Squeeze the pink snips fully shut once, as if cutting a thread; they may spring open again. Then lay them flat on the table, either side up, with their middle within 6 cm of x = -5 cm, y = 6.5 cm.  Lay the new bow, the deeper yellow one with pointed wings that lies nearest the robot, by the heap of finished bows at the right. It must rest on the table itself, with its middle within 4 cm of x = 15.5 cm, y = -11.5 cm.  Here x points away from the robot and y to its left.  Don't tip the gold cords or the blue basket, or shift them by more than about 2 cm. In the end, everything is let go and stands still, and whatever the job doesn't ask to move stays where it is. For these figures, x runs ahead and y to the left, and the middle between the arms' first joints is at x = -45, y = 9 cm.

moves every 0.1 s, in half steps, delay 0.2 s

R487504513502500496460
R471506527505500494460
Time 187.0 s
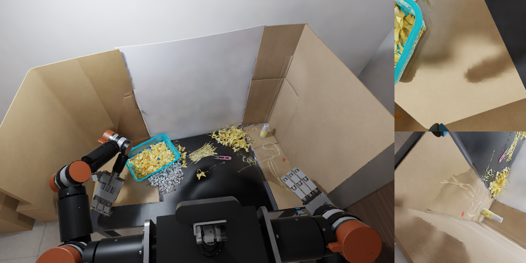C555 R616783347494581558508558419142e626762245 L374781368494581559506559420145e378696345

R454508544507500493462e448536537
R440512557507500489460e435542550
R429512570507498487507
R417514574505496484500
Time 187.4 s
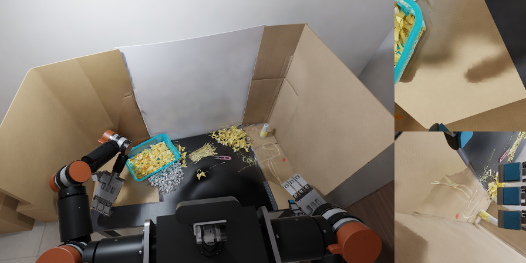C555 R606786356500579561512560421052e620767250 L374781368494581559506559420145e378696345

R413514574503496486500
R411512574501494486500e458528558
R411512572497494486500e466524559
R411510574495494485500
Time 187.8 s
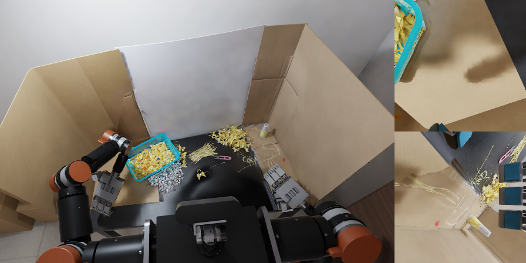C555 R588790372507578562523560423055e611774262 L374781368494581559506559420145e378696345

R409510574493494487500
R409512574491494487500
R409512574487494487500e522520580
R410510576483496488500e537518594
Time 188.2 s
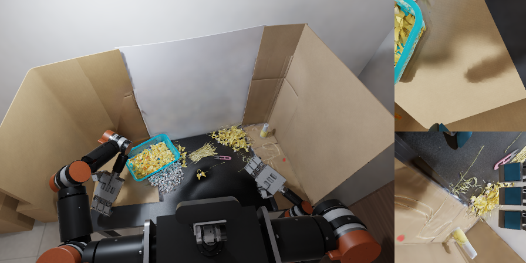C555 R568793388513581557532551420055e607779278 L374781368494581559506559420145e378696345

R410512576481496488500
R416510578479496488500
R418508583477498488500e516484644
R422508585477500488500e512468650
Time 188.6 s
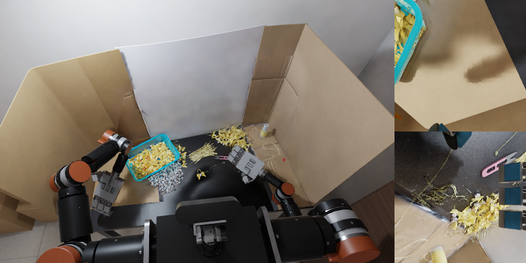C555 R549797404519588543538534414055e609780300 L374781368494581559506559420145e378696345

R430510578479500488500
R443504571481500490500
R457500552484500495500e487452589
R470498539490502495500e500460568
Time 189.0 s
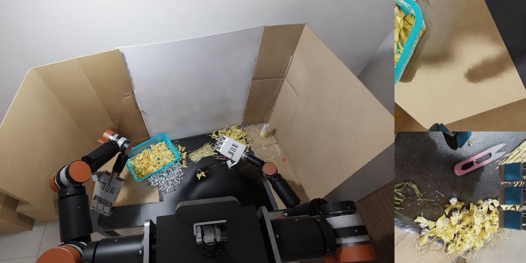C555 R534800421527593526539514409055e609773326 L374781368494581559506559420145e378696345

R488500519
R496498504
hold
hold
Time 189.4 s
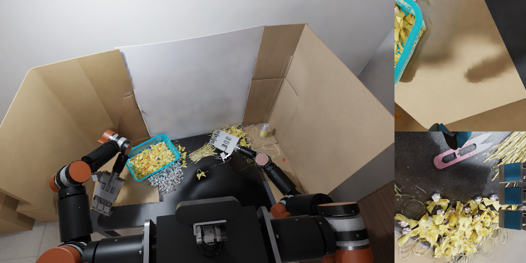C555 R530800426529593522539509408055e607768336 L374781368494581559506559420145e378696345

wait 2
R509510487500502500500
R517522473500504500500
R524534460498506500500
R529538452498506500500e538528455
R519534470e538516476
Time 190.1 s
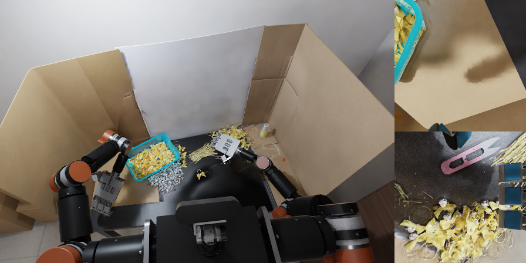C555 R533804420529594520536509407055e610771331 L374781368494581559506559420145e378696345

R509528485500502500500
R503514494
R500504498
hold
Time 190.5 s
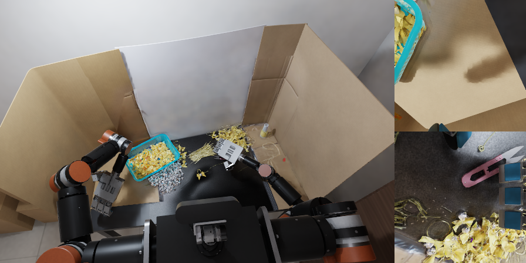C555 R536810416529594519534509406055e614774327 L374781368494581559506559420145e378696345

hold
R500502500
R500504500
R500506500
R500506500
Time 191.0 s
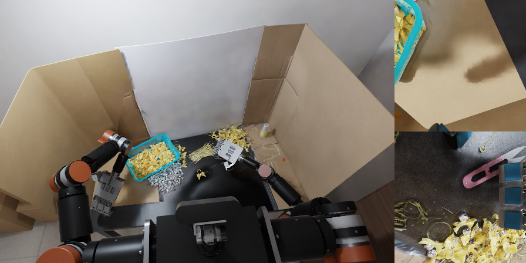C555 R536810416529594519534509406055e614774327 L374781368494581559506559420145e378696345

R500506498e515496509
R500506498e517496510
R500500500
R500500500
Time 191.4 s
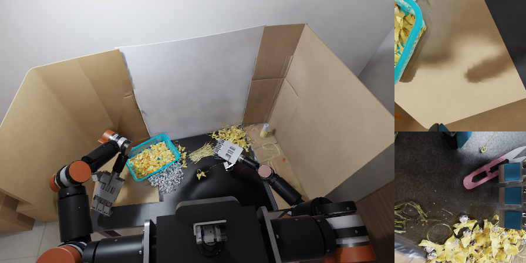C555 R536811416529594520534509406055e615773327 L374781368494581559506559420145e378696345

R502500500
hold
hold
hold
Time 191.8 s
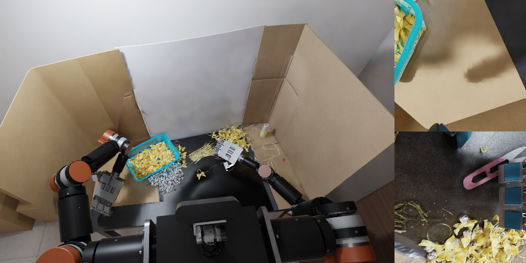C555 R536811416529594519534509406055e617773328 L374781368494581559506559420145e378696345

R516502504500496500500
R531502507500494500500
R546502504500492500500
R556500503500490500500
R554500499500490500500
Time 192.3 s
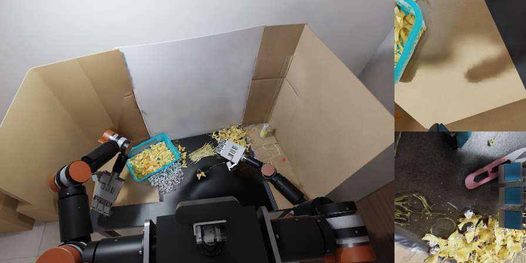C555 R542811417529593522538509408055e620773328 L374781368494581559506559420145e378696345

R551500495500492500500
R540502486500494500500
R528502479500494500500
R517502469500492500500
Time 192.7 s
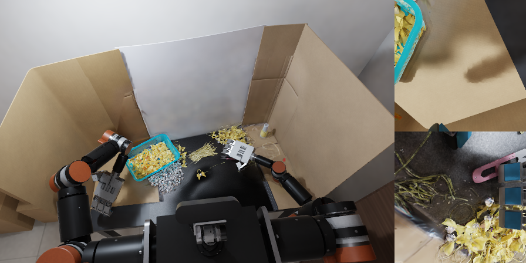C555 R552811415527593523544510411055e626773325 L374781368494581559506559420145e378696345

R510502463500492500500
R494502453498490500500
R485502446500488500500
R477502448500488500500
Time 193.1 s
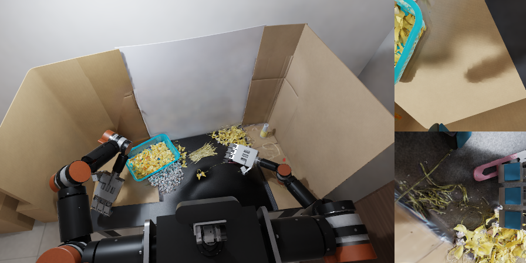C555 R554811407525594525550509414055e631774321 L374781368494581559506559420145e378696345

R473502447500488500500
R471500449500492500500
R467502451
R466502455
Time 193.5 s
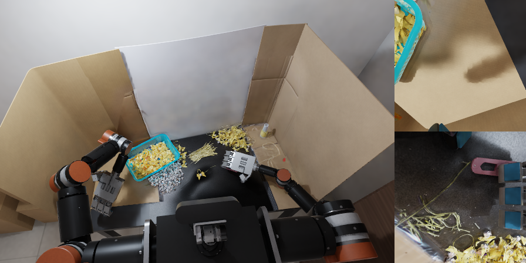C555 R548811396523594526557509418055e632776316 L374781368494581559506559420145e378696345

R466500455
R472500461
R477500470
R487490491496502504500
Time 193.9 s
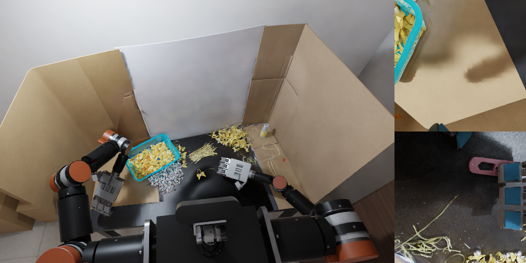C555 R541811386523594526557509418054e632777313 L374781368494581559506559420145e378696345

R495478510491506509500
R500482524487512515500
R499488530480514518500
R497494530480514520500
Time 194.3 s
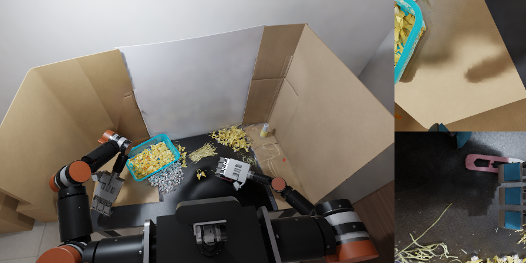C555 R539808387518597519552507415055e630778313 L374781368494581559506559420145e378696345

R497498530480516522500
R498504520484512517500
R498506516489508511500
R499502508493504507500
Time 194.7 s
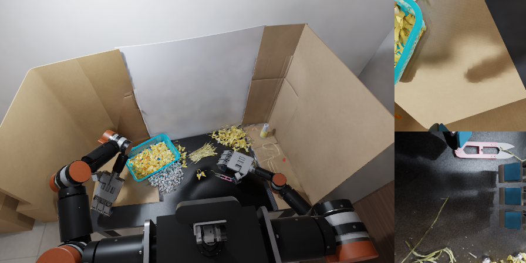C555 R539808393504600504543502410055e626778313 L374781368494581559506559420145e378696345

hold
hold
hold
hold
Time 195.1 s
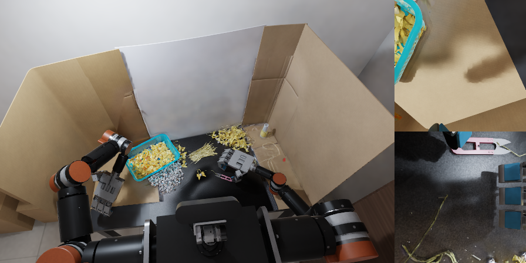C555 R539808394501600501541500409055e622779311 L374781368494581559506559420145e378696345

hold
R496496498502498498500e494502495
R489484487510494499500e480506482
R486470477518492498500e463510462
R491470471521492492500e448510451
R503478472523496488500e439508442
R517490471520500484500e436504438
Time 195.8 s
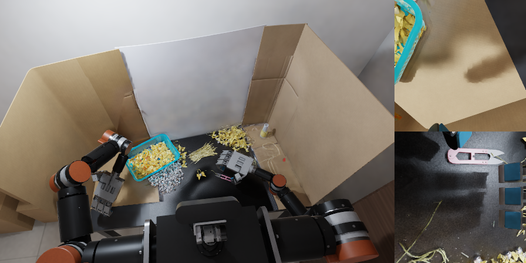C555 R537803389505599513547509412055e616780305 L374781368494581559506559420145e378696345

R531504471512502479500e437498442
R540514476506504476500e442494450
R540520480502506480500e455492462
R527514487501504488500e472494475
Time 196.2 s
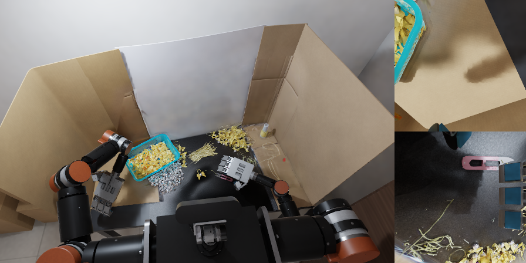C555 R543804383521595524549511413055e604780294 L374781368494581559506559420145e378696345

R509504495e491498491
hold
hold
hold
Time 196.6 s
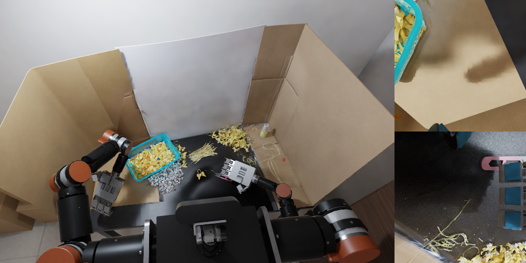C555 R546805382526593524547509412055e599780290 L374781368494581559506559420145e378696345

hold
R500514500
R500528500
R498526498e540508502
R498520498e552510505
R500512498
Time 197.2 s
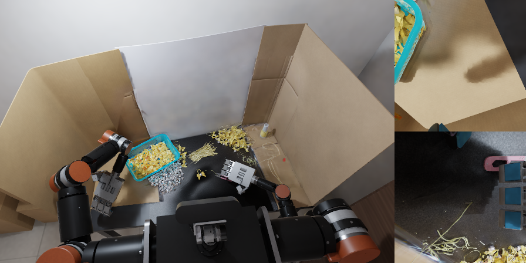C555 R546809382526594524547509412055e602780289 L374781368494581559506559420145e378696345

hold
hold
hold
R515502493
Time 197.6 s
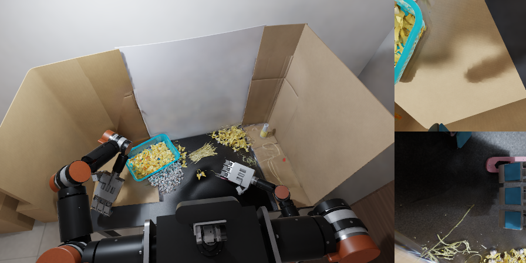C555 R546810382526593524547509412055e608781290 L374781368494581559506559420145e378696345

R527502491498498500500
R533502491498496500500e568504508
R535502495500494500500e577502511
R530504501502488498500
R525502508500486498500
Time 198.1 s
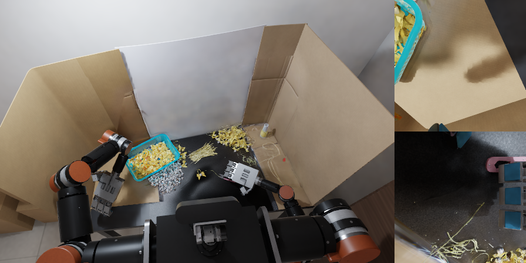C555 R552810380525594524550509414055e616781291 L374781368494581559506559420145e378696345

R519502516500486498500
R514502525500488500500
R507500527500488500500
R506500527500486500500
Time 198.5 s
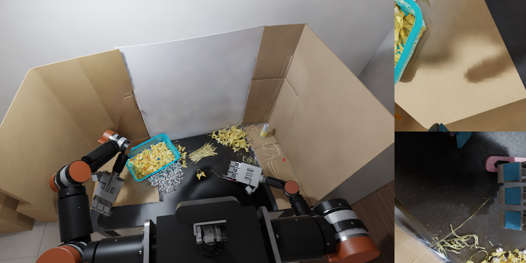C555 R556811383522594527559509419054e624780299 L374781368494581559506559420145e378696345

R504500526500486500500e519490550
R504498526500488498500
R494488518494500503500
R485478513489510509500
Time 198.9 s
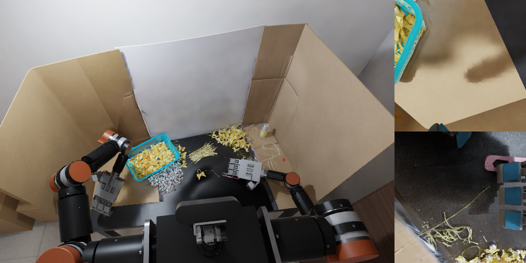C555 R557811389520594529567509426054e626779308 L374781368494581559506559420145e378696345

R475482514485518513500
R468488517480522516500
R466494517480522518500
R464496517478524520500
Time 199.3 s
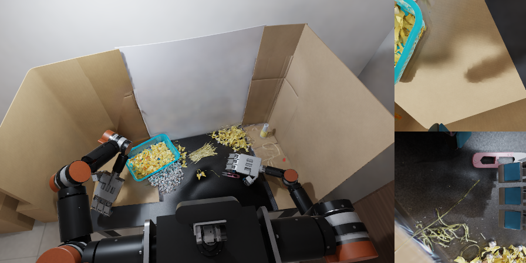C555 R552807392513598515556505417055e622779310 L374781368494581559506559420145e378696345

R473502513484518517500
R479506510489512513500
R490504503493506507500e502500500
Re512500501
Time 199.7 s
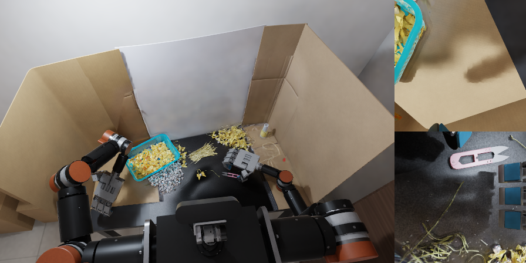C555 R546807395502600501543500410055e616779309 L374781368494581559506559420145e378696345

hold
hold
hold
R499502494505506492500
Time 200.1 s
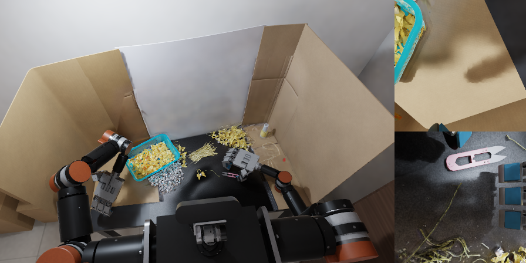C555 R546808395501600501543500410055e616780307 L374781368494581559506559420145e378696345

R499502486511512485500
R498504476516518479500
R499504470518522476500e502510436
R499504470516518475500e488506441
R499504470517516473500
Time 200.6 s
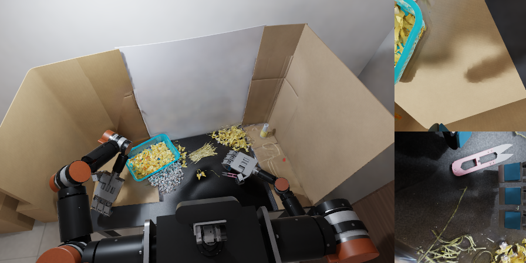C555 R546808391517598510530505405055e613781298 L374781368494581559506559420145e378696345

R498508482509512485500
R497514490503506494500
R498510496e508502497
Re514502503
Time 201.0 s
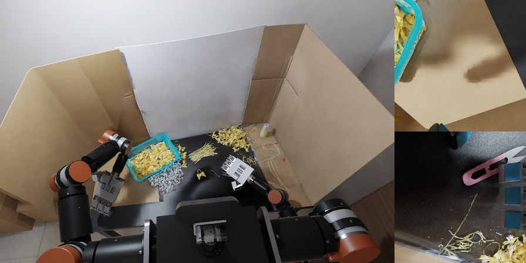C555 R546810387531594516523509403055e608781289 L374781368494581559506559420145e378696345

hold
hold
hold
R504500498500494500500
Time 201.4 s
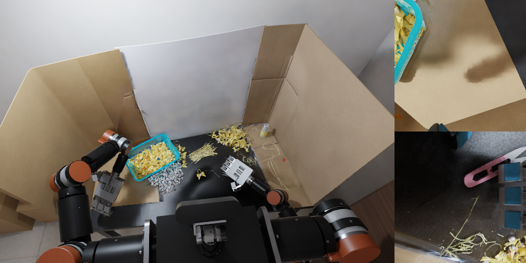C555 R545811386531594516523509403055e611782289 L374781368494581559506559420145e378696345

R507500495500488500500
R507502495502482500500
R507502493502478500500e589494553
R509502493500476498500
R509502493500476498500
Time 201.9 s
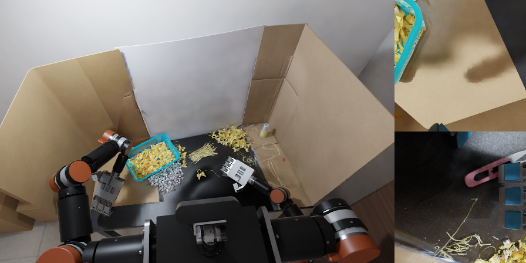C555 R546811385528594520535509407055e623781296 L374781368494581559506559420145e378696345

R509502493500476498500
R507502493500476498500
R505500494500478500500
R503500494498478500500
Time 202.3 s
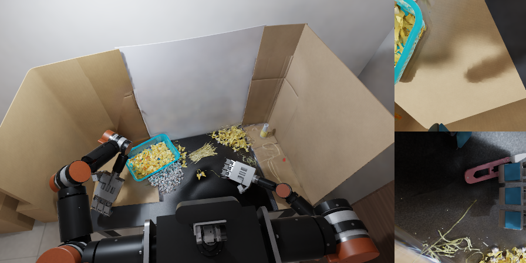C555 R548811383525593526552510415055e636778306 L374781368494581559506559420145e378696345

R500500496498478500500
R498500498500478500500
R496500498500478500500
R494498499500478500500
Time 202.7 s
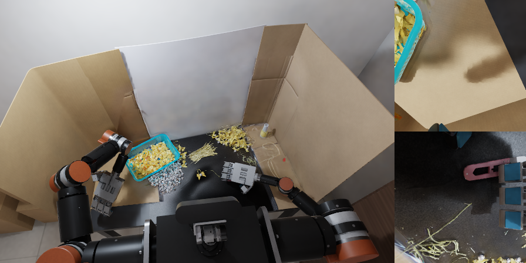C555 R548811382520593529566509426055e639775312 L374781368494581559506559420145e378696345

R492498501500478500500
R492500503500478500500
R493498505500482500500
R494498503500486500500
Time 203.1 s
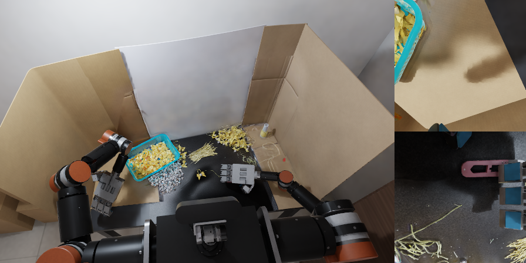C555 R546811382515593533578509439056e638774319 L374781368494581559506559420145e378696345

R493488505496500504500
R495478508489512505500
R495482510485520507500
R493488511483526508500
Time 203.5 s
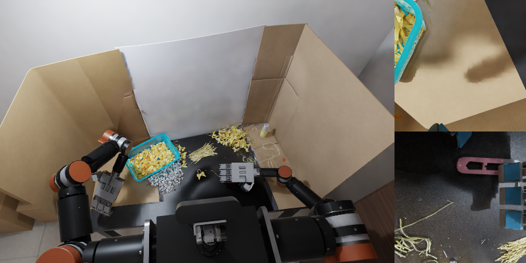C555 R545808383513595528579508439055e637773322 L374781368494581559506559420145e378696345

R493492511481526510500
R493496511483526512500
R493500511483526512500
R493504509483526512500
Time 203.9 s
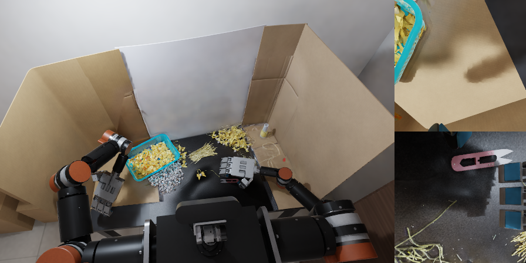C555 R544806386509599513564504423055e635775318 L374781368494581559506559420145e378696345

R493506509487520511500
R495508506491514509500
R498506504495508506500
hold
